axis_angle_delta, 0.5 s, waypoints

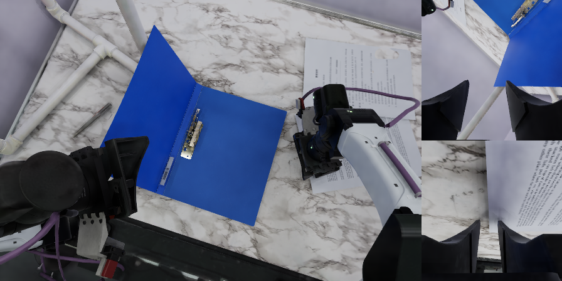R 297 -220 18, -5 -3 -100, 44 -90 0, 29. L 184 136 293, 47 -46 -75, -30 72 -62, 55. Camera 129 -11 748, 23 7 -97, 29 -96 0

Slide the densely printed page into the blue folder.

right position: 0.6 0.3 0.6; rotation: 0.12 -0.64 0.76 1.5; gripper: 3.0
left position: -0.1 -0.1 0.0; rotation: -0.40 0.87 -0.29 0.3; gripper: 5.4
